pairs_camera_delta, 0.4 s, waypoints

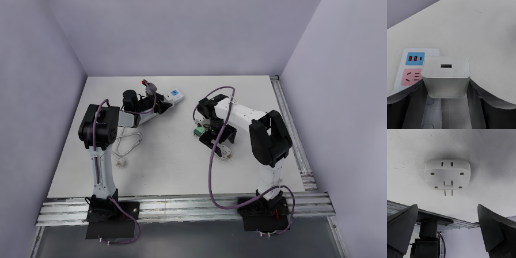R 140 82 876, 14 62 77, 67 -63 39, 87. L -134 -143 989, 84 -42 34, 54 68 -50, 54. Camera 857, 2 -51 -86

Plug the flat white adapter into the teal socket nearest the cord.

R: position x=+0 y=+0 z=+0 rotation rx=+0.0 ry=+0.1 rz=+0.0 | L: position x=-13 y=-19 z=-9 rotation rx=+4.6 ry=-1.5 rz=-1.5 grip=-41
